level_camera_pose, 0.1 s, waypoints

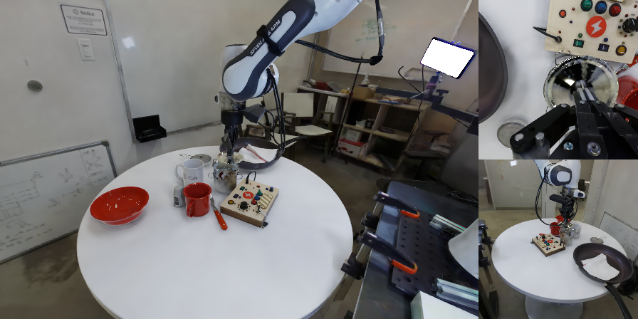R -17 336 680, -1 100 0, -29 -1 -96, 3. Camera 498, 2 47 88, 100 -5 0
R496584420499600500471499404003

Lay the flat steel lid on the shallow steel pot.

R492587423501600499469500405000
